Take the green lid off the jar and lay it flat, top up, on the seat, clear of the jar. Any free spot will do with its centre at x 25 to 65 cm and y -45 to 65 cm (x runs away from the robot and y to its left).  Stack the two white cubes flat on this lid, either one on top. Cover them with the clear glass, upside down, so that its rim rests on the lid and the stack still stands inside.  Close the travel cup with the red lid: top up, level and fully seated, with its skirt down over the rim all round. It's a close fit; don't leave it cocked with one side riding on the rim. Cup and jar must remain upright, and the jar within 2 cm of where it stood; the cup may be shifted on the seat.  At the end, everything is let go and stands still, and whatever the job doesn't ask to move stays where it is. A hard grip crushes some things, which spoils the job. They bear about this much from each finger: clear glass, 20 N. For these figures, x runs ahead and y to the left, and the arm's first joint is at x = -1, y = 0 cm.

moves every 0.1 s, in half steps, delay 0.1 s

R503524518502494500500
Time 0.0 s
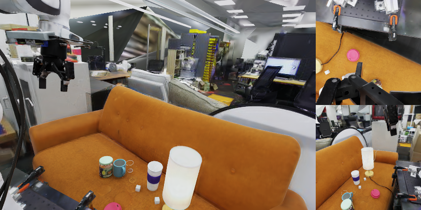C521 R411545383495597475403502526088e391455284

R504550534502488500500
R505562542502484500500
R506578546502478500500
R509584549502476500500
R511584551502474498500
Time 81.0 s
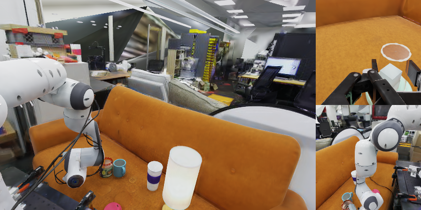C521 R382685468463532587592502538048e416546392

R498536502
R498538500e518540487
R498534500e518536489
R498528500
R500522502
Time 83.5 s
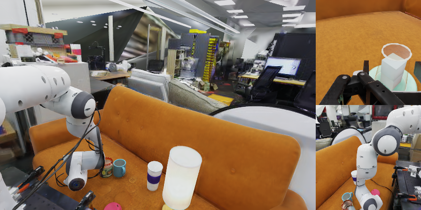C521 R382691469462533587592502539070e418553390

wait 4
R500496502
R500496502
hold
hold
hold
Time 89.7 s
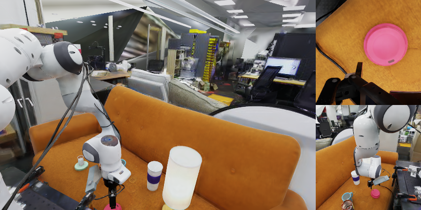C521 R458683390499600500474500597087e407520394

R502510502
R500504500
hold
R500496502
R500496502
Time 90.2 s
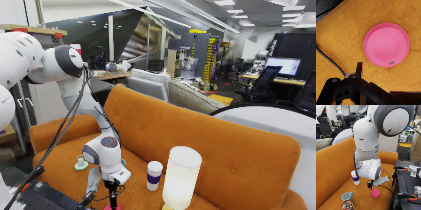C521 R459685390500600499471501596087e407522394

R500494502
R498494502
R496494503
R494494503
R494494503
R496494501
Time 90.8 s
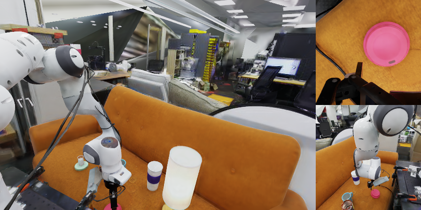C521 R459685390500600499472501596087e408522394

R498496500
R499496496
R499496496
R499498494
R499498496
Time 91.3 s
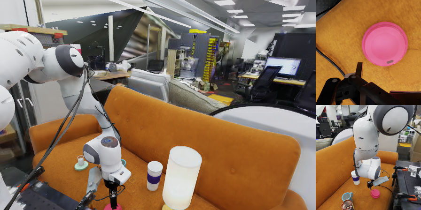C521 R459684390500600500472500596087e408522394

hold
hold
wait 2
R496530499507500495500
R491554496515500491500
R487572496516498489500
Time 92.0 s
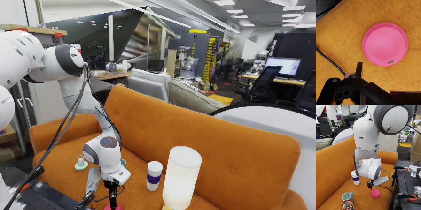C521 R458685390501600502473498596087e407522394

R495582497512496490500
R506580499506496491500
R513572506505496493500
R516562509503496495500
R518552511503496495500
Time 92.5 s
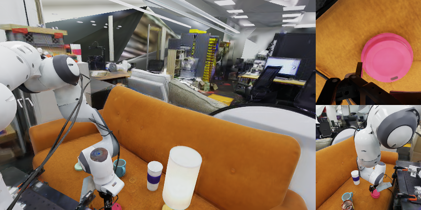C521 R454694389505600508474493596087e402531395

R518544509503496495500
R516542507503496495500
R513540506503496495500
R513540506504496497500e495546495
R513536504e499540496
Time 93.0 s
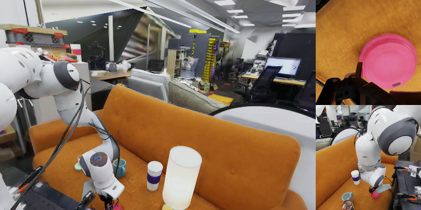C521 R455699389506599510473492596087e402536395

R513530504
R511526504
R511522504
R511520502
R510518500
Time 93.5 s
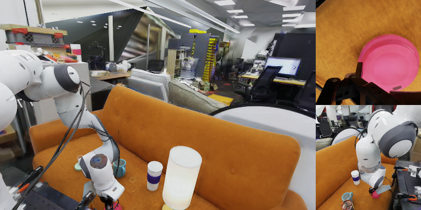C521 R456701390506599510472492596087e401539394

R508514499
R506508499500500498460
R502502502500500498460
R498498502500500500460
R498496502500500500460
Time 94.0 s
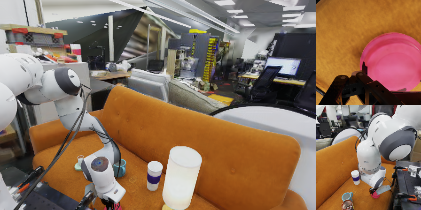C521 R457704390507599511472492596072e402542394

R498496502500500500460
R498496502500500500460
R498496502500500500460
R498496502
R498496502
R498496502
R498496502
R498496502
R498496502
R498496502
R498496502
R498496502
R498496502
R498496502
R498496502
R498496502
R498496502
R498496502
R498496502
R498496502
R498470502
R498442502
R511410516500488500490
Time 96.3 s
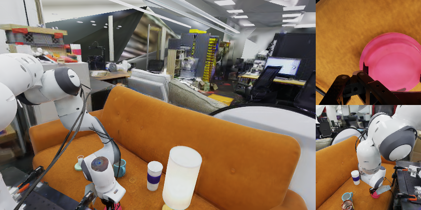C521 R457703390507599511472492596071e402541394

R519384529498478500490
R526380542496474503490
R529386548497474505490
R529398548497478505490
R532408543495480505490
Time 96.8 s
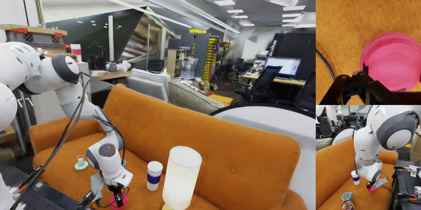C521 R465689398508599512459493591071e403530395

R539406546495482505490
R544400551495482505490
R551388560494480503490
R555378567494480503490
R548386563494484503490
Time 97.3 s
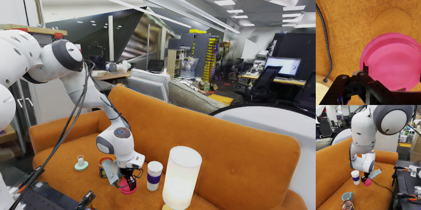C521 R476674409506599510444494583071e408519394

R541398558495486505490
R537420550495488505490
R541434549495490505490
R544446551495492505490
R549458556495492505490
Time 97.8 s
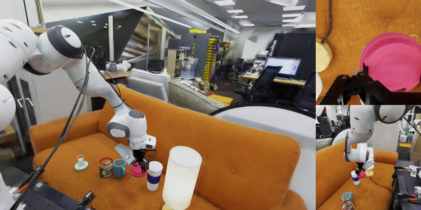C521 R488659420505599509434496575071e410511392

R555468559496492503490
R562478560494492503490
R567494559494492501490e547534502
R572504560492492501490e553546501
R572512560492492501490
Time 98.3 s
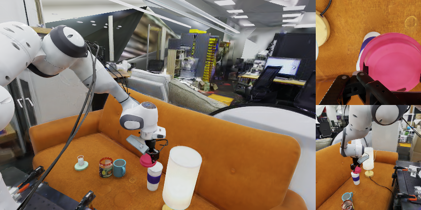C521 R500652431503600509428496570071e415512392

R551514546494496501490
R546516541494498499490
R537518538494498499490
R535518538494498499490
R531516535494500499490
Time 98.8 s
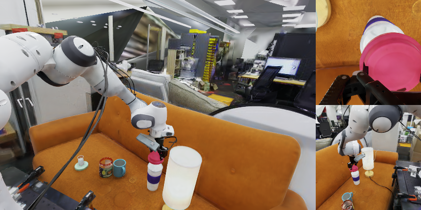C521 R510654439502600508425496566071e423519391

R528512530494500499490
R523510524494500499490
R518508521494502499490
R513506516494502501490
R511508514494502501490
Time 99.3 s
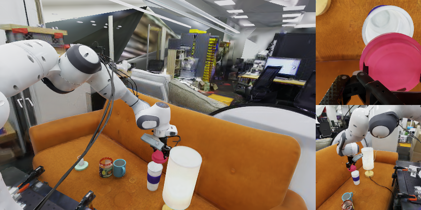C521 R515656443503600508423497564071e427525391

R508512511494502501490
R506514511494504499490
R503510508494504499490
R499506506494504499490
R499502504494504501490
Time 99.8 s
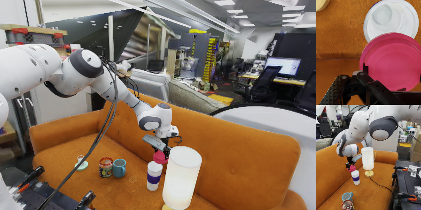C521 R517658444502600508423497563071e429529391

R498498502494504501490
R498496502494506501490
R496496503496506501490
R496498503
hold
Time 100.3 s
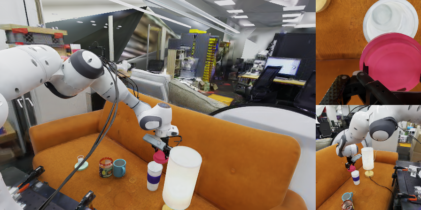C521 R517658445502600506423498564071e429529390

hold
hold
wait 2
R487504484
R476506470
R476506470
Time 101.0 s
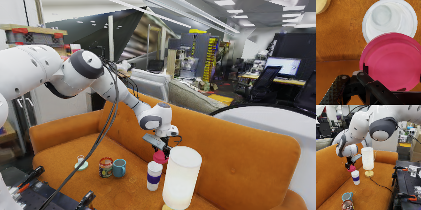C521 R517658444502600505424498565071e429529391

R470504467
R468498471506498499490
R469494473508496499490
R471488477508496501490
R474488480508496501490
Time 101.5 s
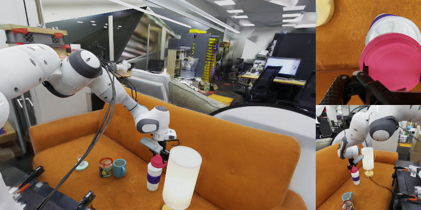C521 R514662439502600503425500566071e427529391

R477490484508498501490
R477492486508498499490
R477494486508498499490
R477496486508498499490
R482494489508496499490
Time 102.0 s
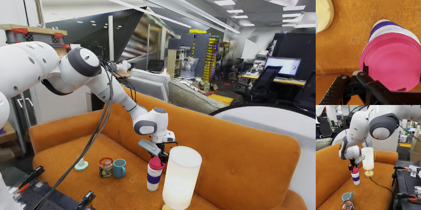C521 R511663436501600503425499566071e426527391

R486490492508496499490
R489486496508496499490
R489484498508498499490
R490484500508498499490
R490484500508498499490
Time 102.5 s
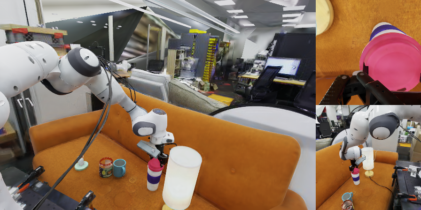C521 R510664435502600504425498566071e426526391

R491486497506498499490
R493490495
R495494497
hold
hold
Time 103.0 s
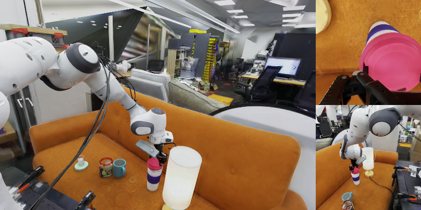C521 R509662435502600507424497565071e425523391

R504504501
R504504501
R504504501
R504504501
R504504501
R504504501
R504504501
R504504501
R504508501
R504514501
R504518501
R503522504
R503518506
R503514506
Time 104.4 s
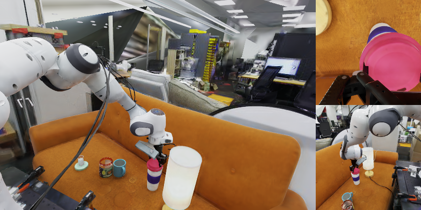C521 R508663434502600507424497565071e425524392

R505508505
R505506505
R508506509
R510508512
R510510512
R510510512
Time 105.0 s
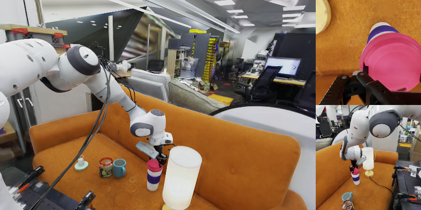C521 R509664435502600507424497565071e425525392

R508512511497500505490
R505514507493500507490
R503516504492500510490
R502516500488502510490
R504514497485502509490
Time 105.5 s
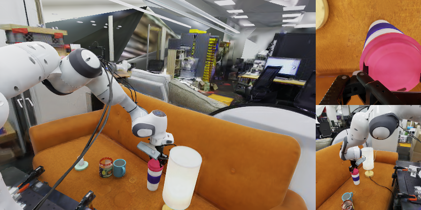C521 R510666437500600507423496564071e427528391

R504514497483502509490
R499516496483502509490
R497518492485502509490
R499514492487502506490
R499510492491502504490
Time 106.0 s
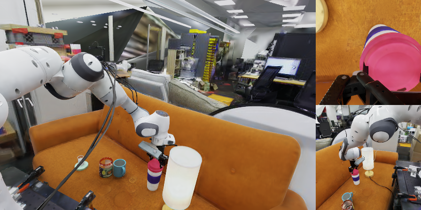C521 R510668437496600502423495564071e429531391

R499508492491504504490
R496508491491504504490
R496508491491504504490
R496508491491502504490
R498508490492502501490
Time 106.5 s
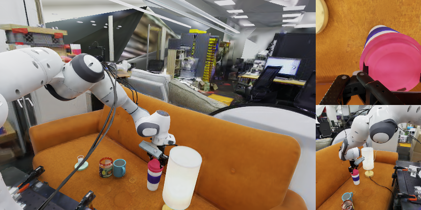C521 R510668437495600500423496564071e429532391

R499508492
R499508492
R499506492
R499506492
R499506492
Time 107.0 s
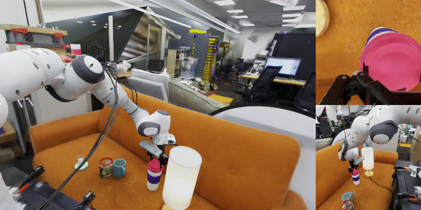C521 R510668436494600498424497565071e429533390

R499506494
R499506494
R499506494
R497506494
R497506494
R497506494
R497506494
R497506494500500500517
R497506494500500500517
R497506494500500500517
R498502498502500500510
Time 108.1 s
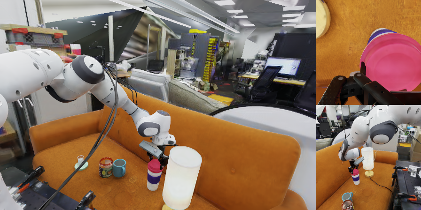C521 R510669435494600497424497565082e429533390

R499496504
R499494506
R499494506
R499494506
R499494506
R499494506
R499494506
R499474506
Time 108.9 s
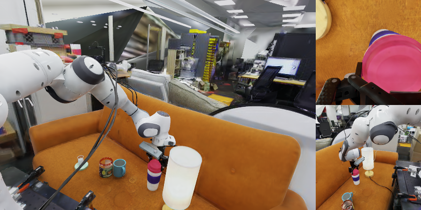C521 R510670435494600497424498565088e429533390

R499452504
R501418506
R501386504
R500360500
R495346495
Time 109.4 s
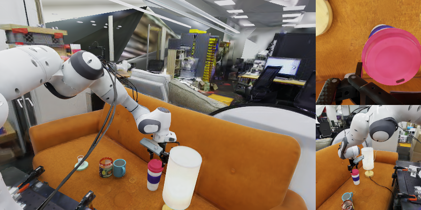C521 R511662437496600499425497566088e428528391

R492368487497496505500
R489394484495496505500e484412491
R488434480495496505500e490438492
R490462479494498503500
R489478484494498503500
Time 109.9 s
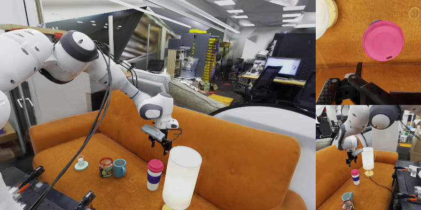C521 R512644438495600500425496566088e425515390

R489484486494498503500
R492484489496496503500
R495482493
R497482494
R497484496
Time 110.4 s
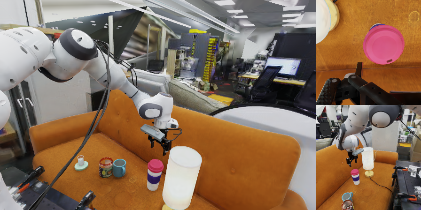C521 R511643437494600499424497565088e425514390

R499490496
R502496498
R502500498
R504502497
R504502499
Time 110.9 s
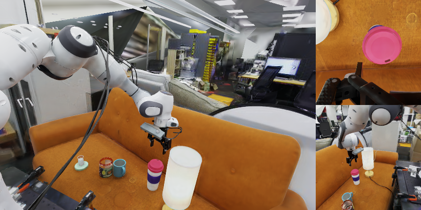C521 R510641436493600498424496565088e425512390

R504502499
hold
hold
hold
hold
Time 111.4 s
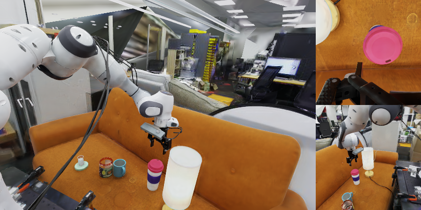C521 R510641436493600498424496565088e425512390

hold
hold
hold
hold
hold
